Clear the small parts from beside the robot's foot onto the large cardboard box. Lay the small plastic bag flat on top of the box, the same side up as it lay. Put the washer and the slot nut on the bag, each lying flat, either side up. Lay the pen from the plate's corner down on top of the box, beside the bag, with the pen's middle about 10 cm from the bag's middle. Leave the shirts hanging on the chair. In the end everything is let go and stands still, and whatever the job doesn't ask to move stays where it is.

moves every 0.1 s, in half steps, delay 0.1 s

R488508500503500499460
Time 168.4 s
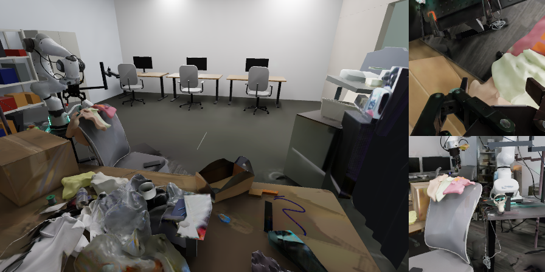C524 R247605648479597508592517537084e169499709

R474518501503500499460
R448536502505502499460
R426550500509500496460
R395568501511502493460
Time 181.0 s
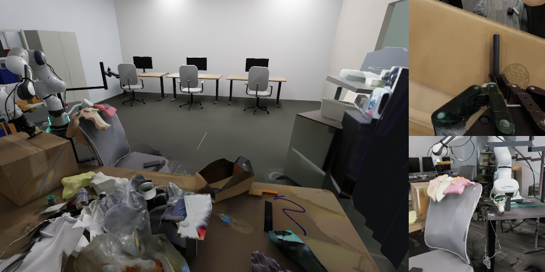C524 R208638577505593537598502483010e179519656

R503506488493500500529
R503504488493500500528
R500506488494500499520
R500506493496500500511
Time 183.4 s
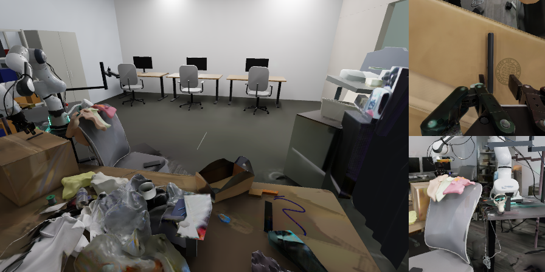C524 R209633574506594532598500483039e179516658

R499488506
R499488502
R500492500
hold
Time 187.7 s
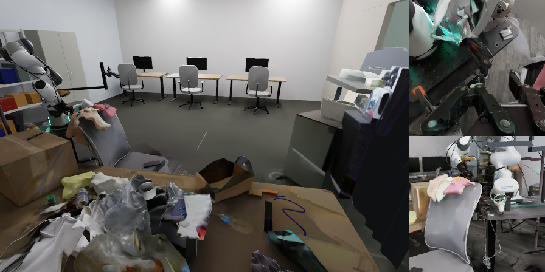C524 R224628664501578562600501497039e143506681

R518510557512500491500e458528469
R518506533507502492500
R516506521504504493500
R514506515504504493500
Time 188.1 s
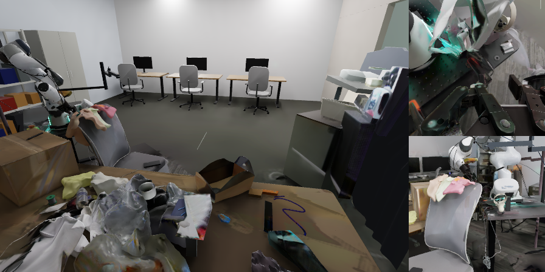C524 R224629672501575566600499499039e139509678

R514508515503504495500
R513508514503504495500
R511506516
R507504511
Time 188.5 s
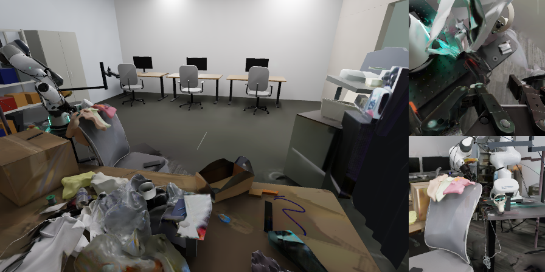C524 R225629673503574567600498498039e138509677

R504502505
hold
hold
hold
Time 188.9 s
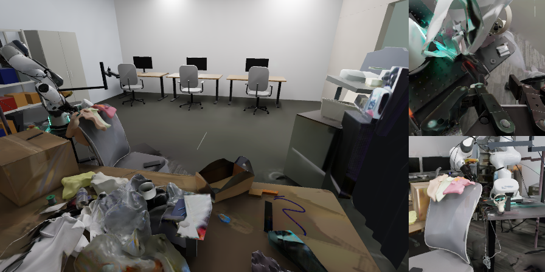C524 R226629674505573568600496497039e136511676

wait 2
R505510507500502500500
R508522518503504499500
R518544541509508496500
R527560560515512495500
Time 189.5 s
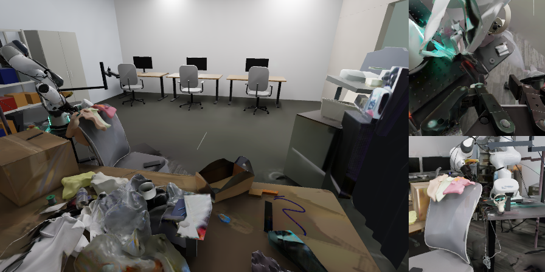C524 R227631675506573568600496495039e137511675

R536576577520516493500
R539586583522516494500
R542594587522516494500
R543596585522516494500
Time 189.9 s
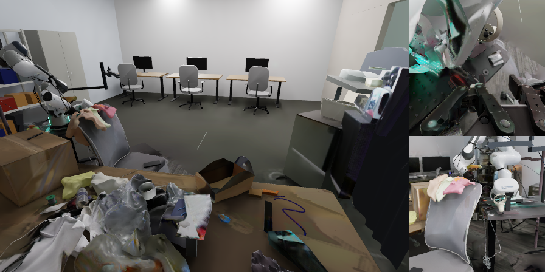C524 R233642687514565574599494486039e143514666

R551598588523518493500
R559594593527520490500
R565586594531520490500
R568578593534522490500
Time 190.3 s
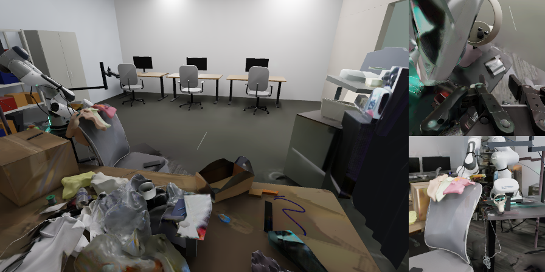C524 R238657700520559579598496478039e154524650

R562564580531520490500
R557554566528520491500
R548542544521518492500
R539536528517516491500
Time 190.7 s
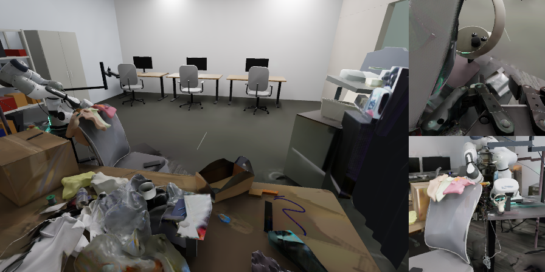C524 R243667715526547584596499471039e160544634

R532530509510512492500
R526526495505510491500
R522518485500506493500
R521512480499504495500
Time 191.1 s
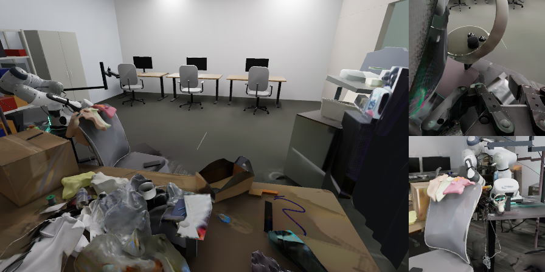C524 R245671720531541586594501466039e160555629

R518508478497504494500
R516508477497502494500
R515506479497502494500
R515506479497502494500
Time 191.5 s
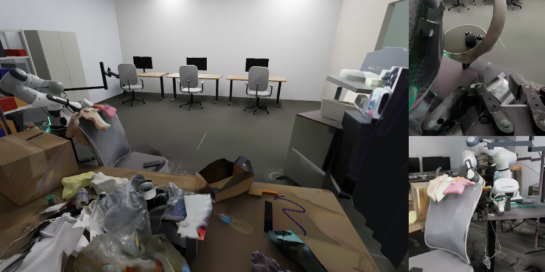C524 R246672720531541586594500465039e160557629

R512504484
R509502489
R503500495
hold
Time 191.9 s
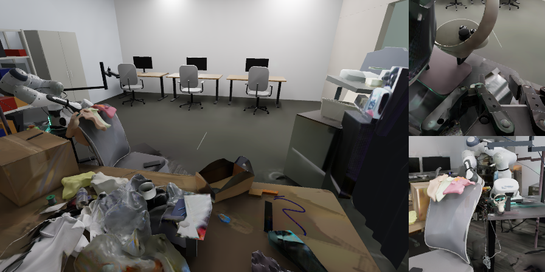C524 R248673717533541585593497465039e160557629

hold
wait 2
R502500504
R505508507502500501500
R505512507
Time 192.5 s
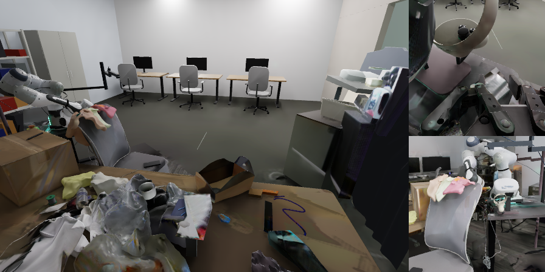C524 R248673718533541585593497465039e160557629

R504516505
R503518502
R503518499
R502516497
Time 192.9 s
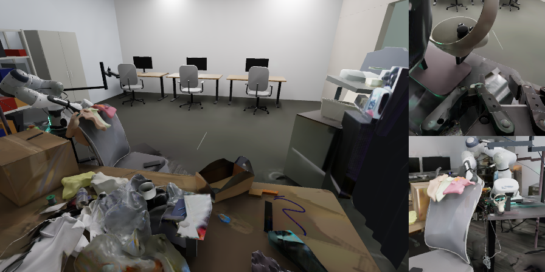C524 R248674719533540585594498465039e162559628

R502516497
R500520496
R500522496
R497526494
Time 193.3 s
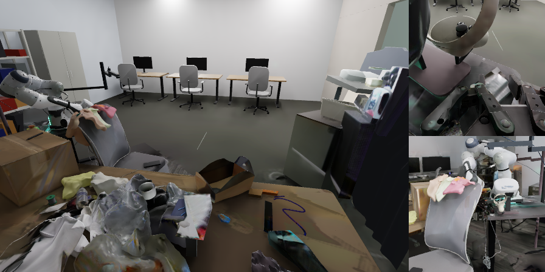C524 R248675719533539586594498465039e162560628

R494528490
R491530488
R489534484
R483534481496498502500
R478536478494496503500
R475540476492494502500e515492502
R471542474487490502500
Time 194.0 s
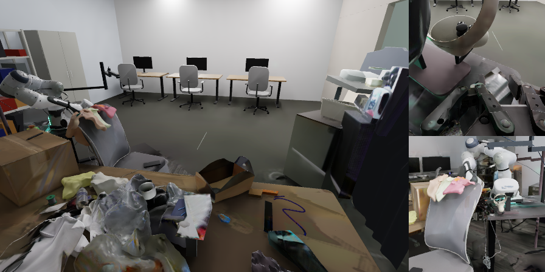C524 R248675719533539586594497466039e162560628

R469544475485490503500
R465546473481488505500
R465548473480486507500
R463548472477484507500
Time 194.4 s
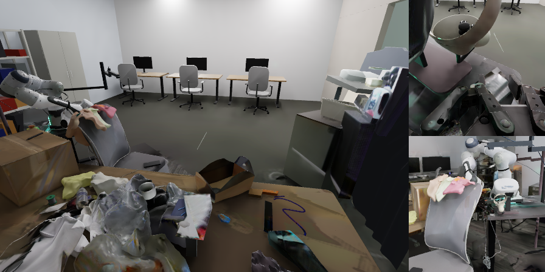C524 R248675719532539587594496467039e163559628

R463548469475484506500
R461548468473482507500
R461548468473482507500
R459546467473482507500
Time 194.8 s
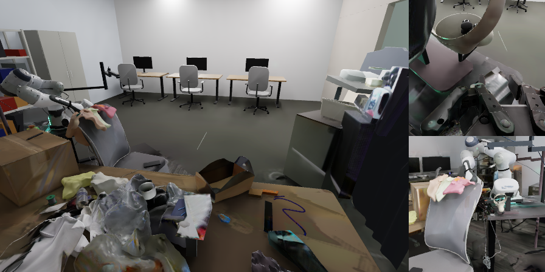C524 R248675719528541587596494472039e166557629

R458546464472484509500
R457544463472484509500
R456544460472484509500
R456542460470484508500
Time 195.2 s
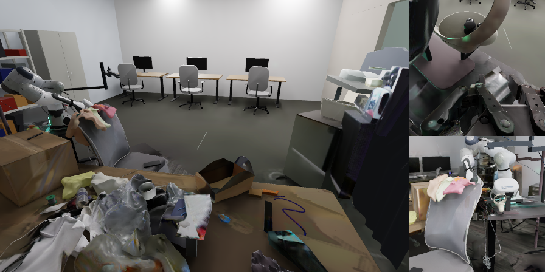C524 R247675720523545586597493478038e170553630

R454542459469484510500
R454540457469484510500
R454540457467484509500
R455538455467484509500
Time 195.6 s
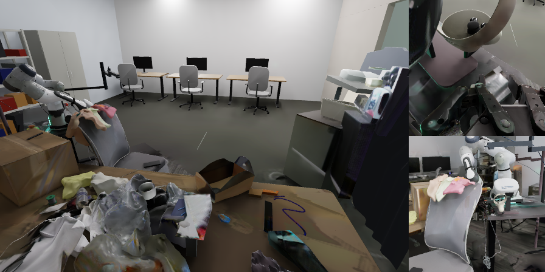C524 R247675720517549585598492484038e174549632

R455538455467484509500
R455538455467484509500
R456538453467484509500
R456538453468484507500
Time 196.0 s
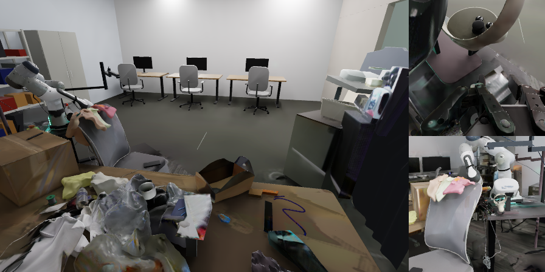C524 R246675720511555583599493491038e179544635

R456536453468484507500
R457534451468486507500
R457530451467486509500
R457530451465486508500
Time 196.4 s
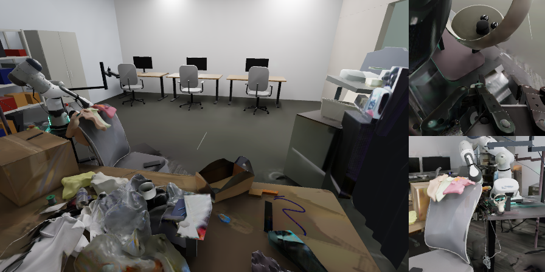C524 R245675720507559580600493497038e182540638

R457528451465484508500e522448541
R458526452466484506500e518450541
R460524453468486507500
R462524454470488508500
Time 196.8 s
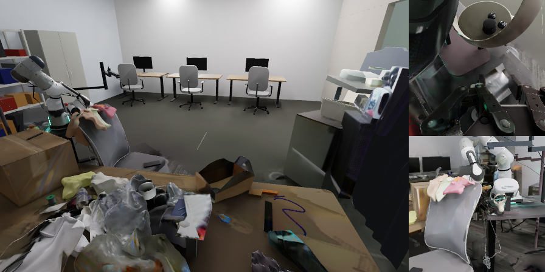C524 R243675719500565576600494505038e186536642

R465524456474492505500
R466522459478494506500
R468524460481498505500
R469524461484500504500
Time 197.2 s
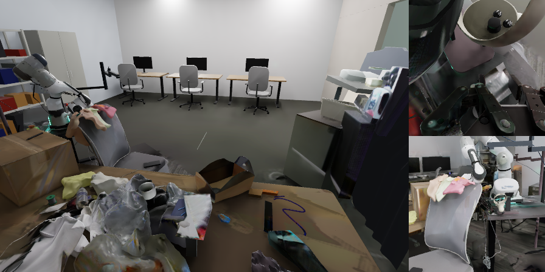C524 R242675718496569572599495510038e188533645

R500500500500500500500
hold
R500498500
hold
hold
Re499498502
Re499498502
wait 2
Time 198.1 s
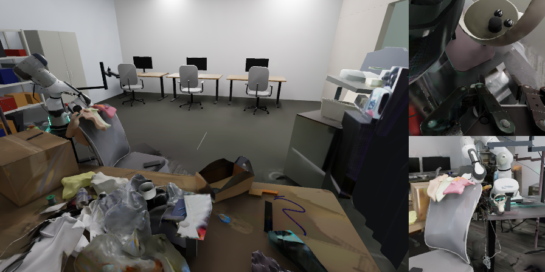C524 R242675718496570572599495511038e188532645

hold
R499490497
R500484496501504498500
R501480494503506499500
R500478488504510498500
R496478486504510498493
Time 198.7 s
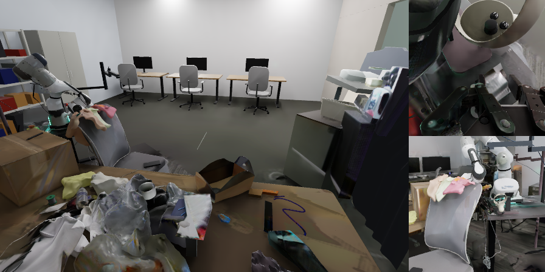C524 R244674718497569572599495509038e187532645

R491480488505510499493
R490480489505510499495e450498487
R489480491506510497500e450500487
R492476493508514498500
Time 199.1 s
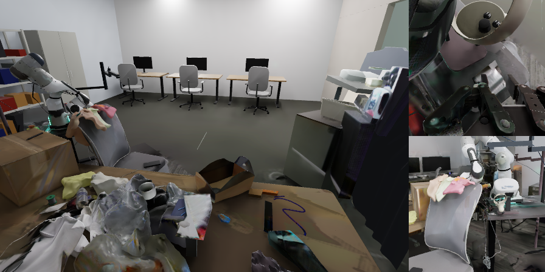C524 R245672715502568573600493504031e183532644

R494476494511516497500
R499474495514520499500
R501474494517524498500
R501480498520528498500
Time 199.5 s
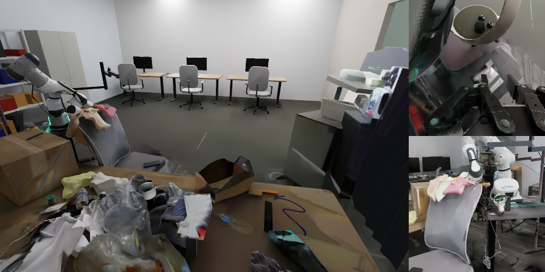C524 R245670713508565575600493495031e176533642

R501486503522530499500
R497496510522530499500
R495506516522530499500
R491514516517528498500
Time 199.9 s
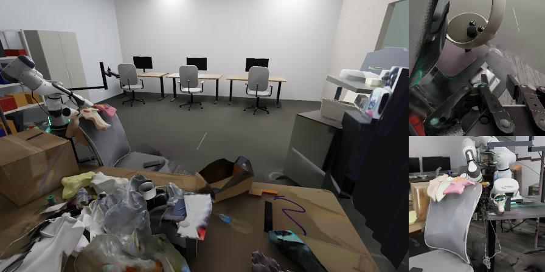C524 R245669712518558579598495482031e169537638

R490518517514526499500
R490514517512522500500
R491512516510520499500
R490510513507516500500
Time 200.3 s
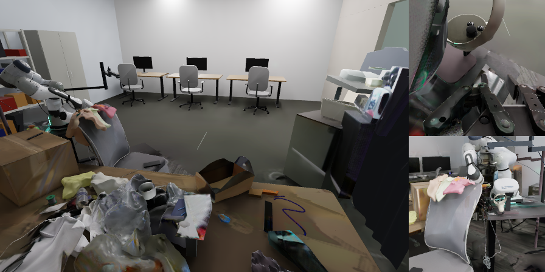C524 R244671714526552581596497471031e164544634

R489508510505514499500
R491504507503510499500
R494502503501508498500
R494502503498506499500
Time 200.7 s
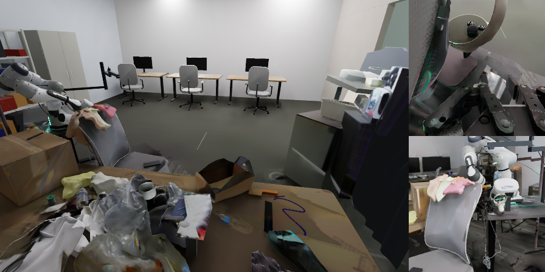C524 R244672715530550581594498467031e161548632

R495502501
R492502502
R494500503
R495498501
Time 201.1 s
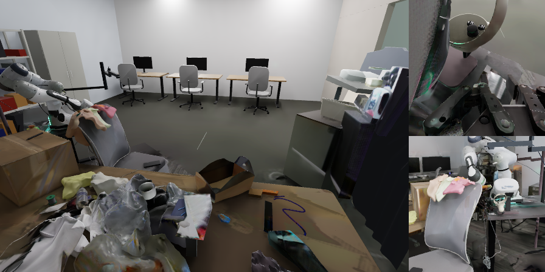C524 R244672715531550581594498465031e160549632

hold
hold
hold
hold
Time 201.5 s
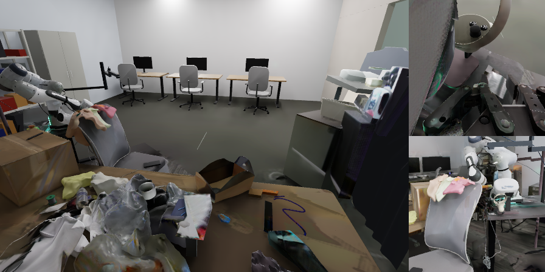C524 R243672715532550580593498464031e159549632

R501506505
R503516511
R503520511
R501524510
R500524507
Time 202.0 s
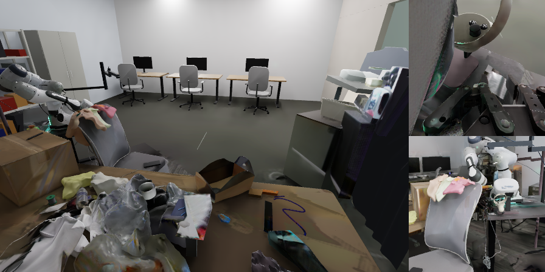C524 R243673716533550580593497463031e159551631

R502522504
R504522500
R505522499
R505524496
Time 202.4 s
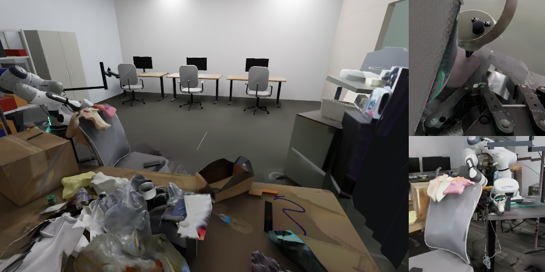C524 R242674717534550580593497463031e159553630

R505524496
R502528492
R499530490
R496534486
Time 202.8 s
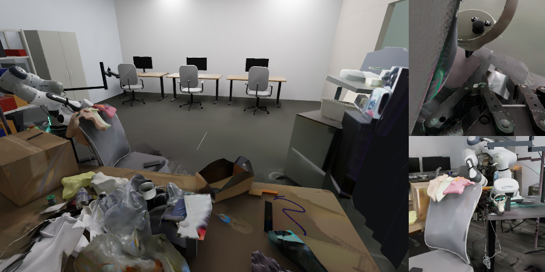C524 R243675717534549580593497463031e159554630

R493538484
R489540480496492502500
R485544478494490503500
R484548477491486504500
R485548475488484505500
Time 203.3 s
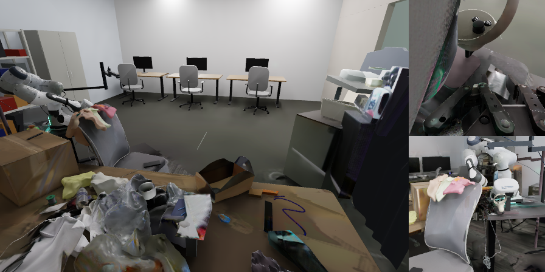C524 R243675718534549581593496464031e159554630

R483548474485482505500
R481546473483480506500
R481544473482478508500
R480542470480478507500
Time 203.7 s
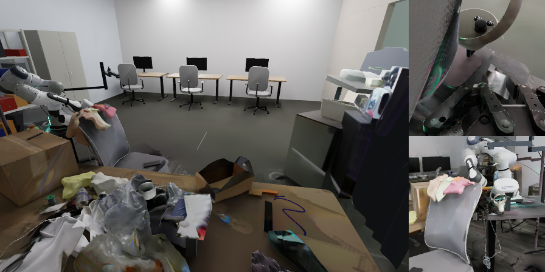C524 R243675718531549581594494467031e161553630

R480540470479478508500
R480540467477478507500
R480538467476478509500
R479536465478478510500
